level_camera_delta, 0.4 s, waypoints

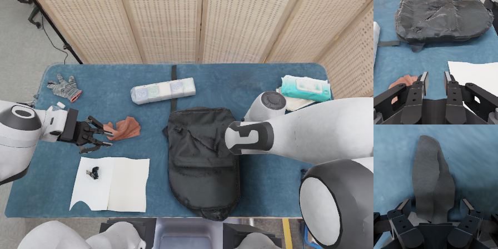R 242 834 270, 1 100 0, -13 0 -99, 78. L -294 692 214, 70 71 0, -1 0 -100, 26. Camera 853, -1 93 36, 100 1 0

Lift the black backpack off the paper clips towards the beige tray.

R496515510500502501501 L500500500500500500500
